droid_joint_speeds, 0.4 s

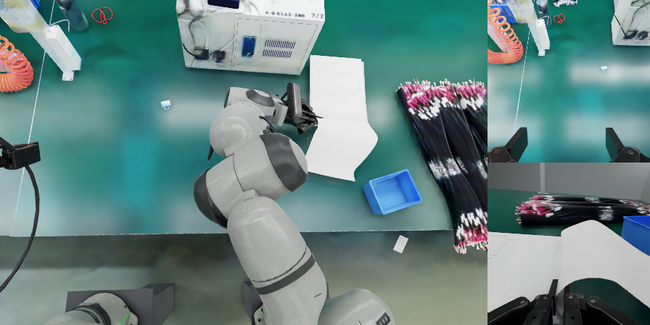R joints 33 70 -31 -88 -43 118 135, 609 -414 62, -7 -95 -31, -100 5 8, 10. L joints 5 -64 6 -160 2 126 7, 352 307 501, 50 0 -86, 0 -100 0, 88. Camera 163 -54 1047, 28 -9 -96, -2 -100 8

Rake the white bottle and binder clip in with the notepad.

[0.12, -0.10, 0.10, -0.15, 0.18, -0.23, 0.11, 1.00, 0.00, 0.00, 0.00, 0.00, 0.00, 0.00, 0.00, 0.00]
